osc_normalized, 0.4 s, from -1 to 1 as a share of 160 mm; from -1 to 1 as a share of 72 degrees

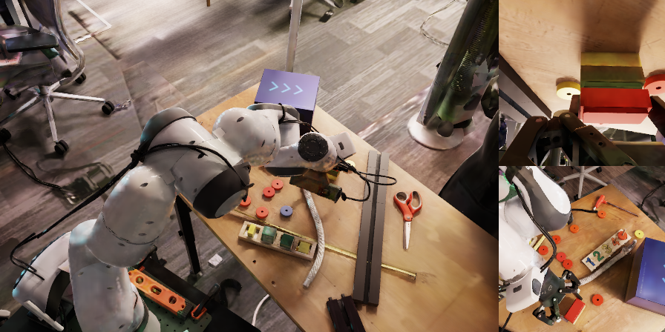R 703 -158 62, 58 8 -81, -14 99 0, 64. Camera -150 -483 1135, 51 37 -78, 59 -81 0

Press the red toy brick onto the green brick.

[-0.001, 0.001, -0.028, 0.000, 0.000, 0.000, 0.42]
